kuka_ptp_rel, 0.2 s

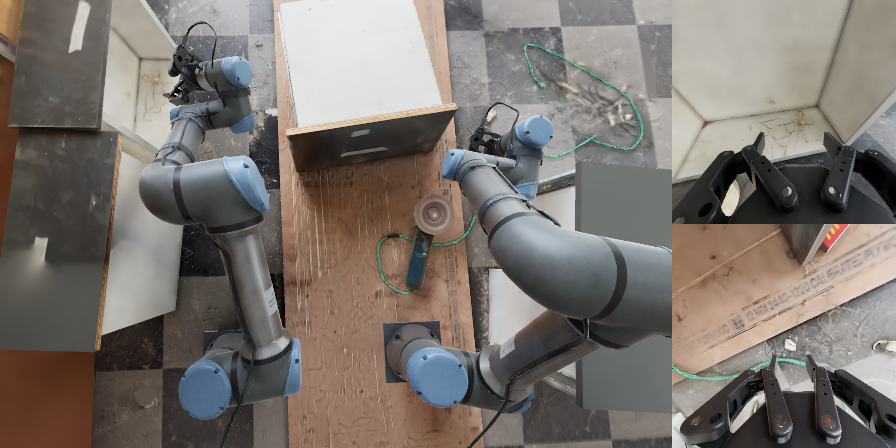R joints -103 -126 -108 -37 90 -79, 538 -513 63, 0 0 -100, 91 -42 0, 46. L joints -82 -159 -64 -14 144 -52, 834 448 104, 21 84 -50, 97 -24 0, 88. Camera 263 -23 1095, 11 -3 -99, -4 -100 2

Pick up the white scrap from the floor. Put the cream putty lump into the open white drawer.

R: GRIP(46.8)
L: PTP_REL {A1 -1.59, A2 5.65, A3 -10.25, A4 -3.09, A5 2.67, A6 -9.11}
L: GRIP(87.3)
